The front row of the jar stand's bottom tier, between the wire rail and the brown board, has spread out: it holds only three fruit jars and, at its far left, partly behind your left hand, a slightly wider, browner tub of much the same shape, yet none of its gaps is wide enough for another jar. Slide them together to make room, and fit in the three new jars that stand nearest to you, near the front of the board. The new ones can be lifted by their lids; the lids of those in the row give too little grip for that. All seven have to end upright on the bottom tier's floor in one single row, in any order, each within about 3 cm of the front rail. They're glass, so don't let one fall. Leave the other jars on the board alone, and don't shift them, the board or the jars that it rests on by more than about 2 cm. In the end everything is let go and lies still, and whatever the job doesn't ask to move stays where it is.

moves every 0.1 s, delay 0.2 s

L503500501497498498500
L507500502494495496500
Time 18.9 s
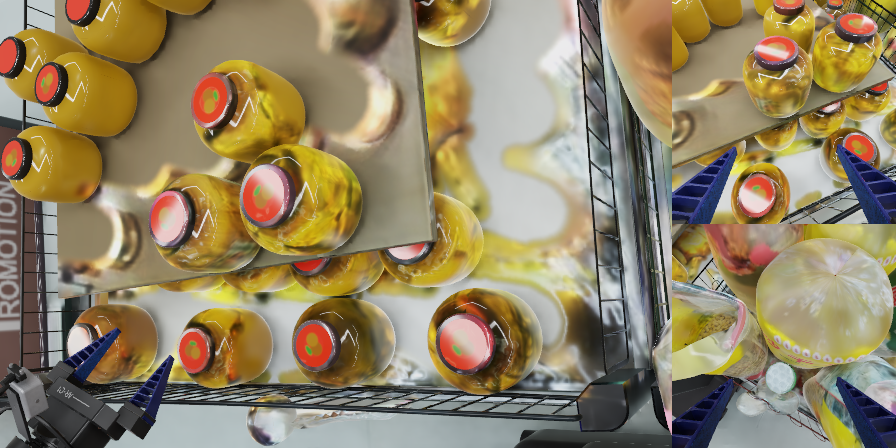C557 R566615250469582548583499556104e561553158 L334646234523557578596500471103e348592123

L515500504486491492494
L522500505480486489494
L527498507478483489491
L531499507476480488494
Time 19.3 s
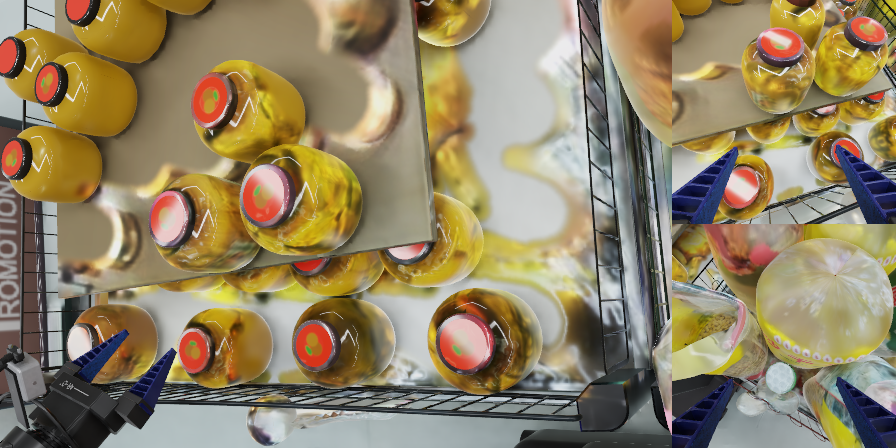C557 R566615250469582548583499556104e561553158 L339646235519568570598484488098e342583126

L533498508475476488492e462470548
L535498509473472489494e460473562
L537497511472468491491e460470578
L538497511472464493494e464464594
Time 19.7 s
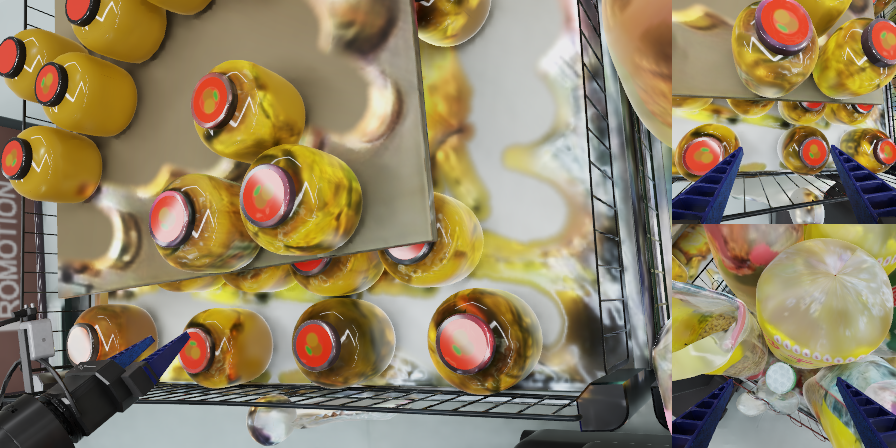C557 R566615250469582548583499556104e561553158 L350646237514585550592470524087e329568143

L541498510472461495492e475456607
L543500509472459498494e489449618
L549503506473457500491e508445625
L555508503473456501493e526448627
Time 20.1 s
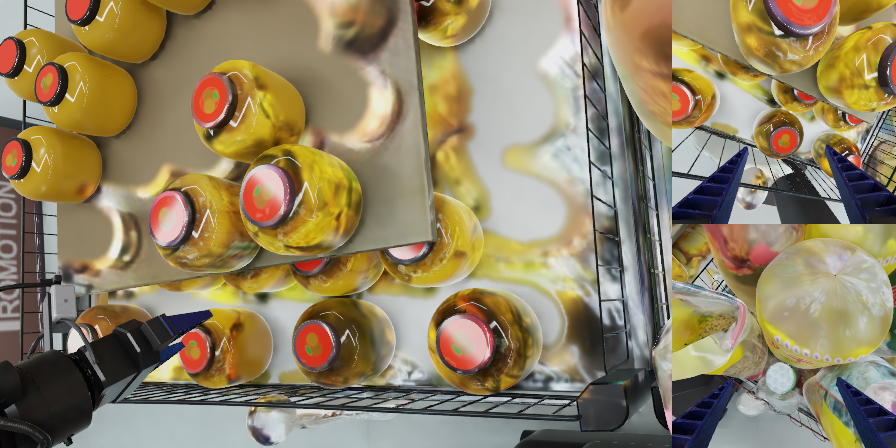C557 R566615250469582548583499556104e561553158 L360646239507595531577475559078e324559167

L563515498476456503490e545454625
L566519495479457505493e561465615
L567525491482460506490e570480602
L566528490485464507493e574496587
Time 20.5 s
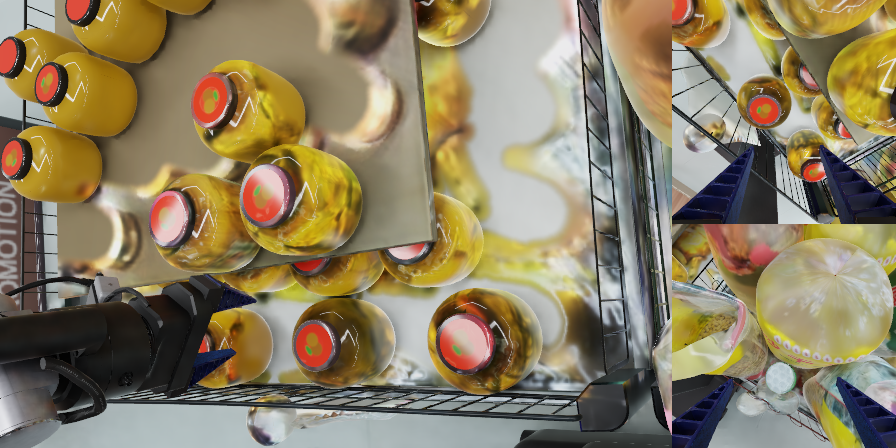C557 R566615250469582548583499556104e561553158 L379650239497600504537497593066e335546203

L552536490489474506494e561513565
L535540493493485504500
L518544494495491502500
L509545496497496500500
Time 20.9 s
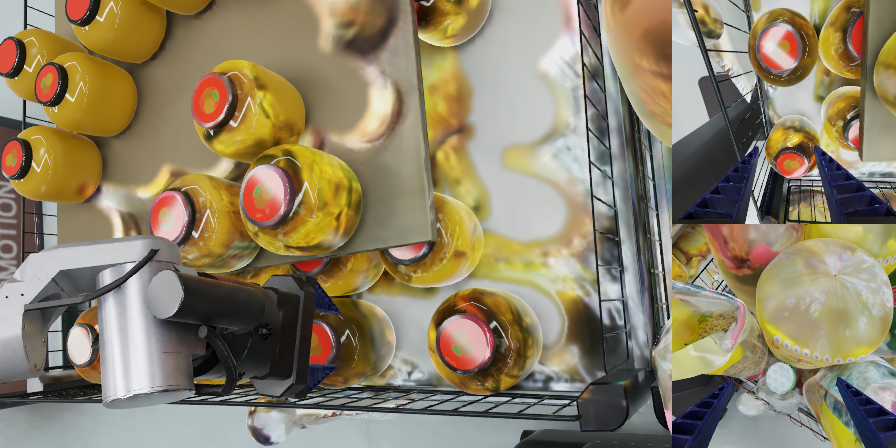C557 R566615250469582548583499556104e561553158 L400664234490598485497514599057e358547230

L502535497
L501524498499499501500
L500511500e496516502
L499504500e492510499
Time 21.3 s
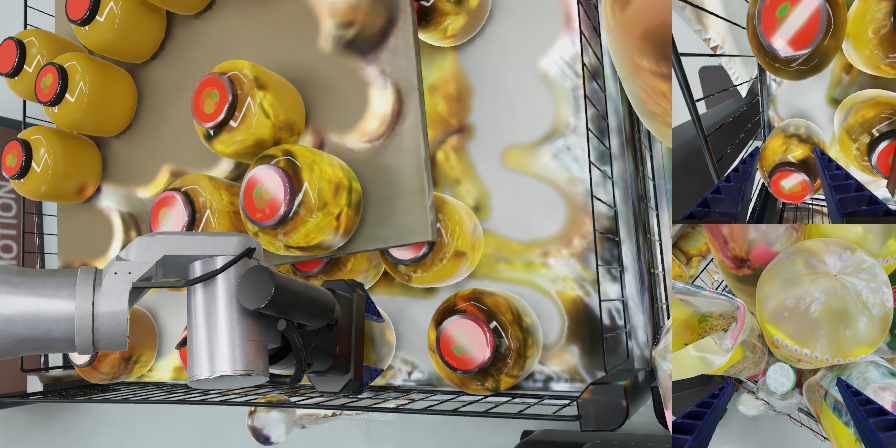C557 R566615250469582548583499556104e561553158 L404678233491598482493517598057e365557238

hold
hold
hold
L500500502
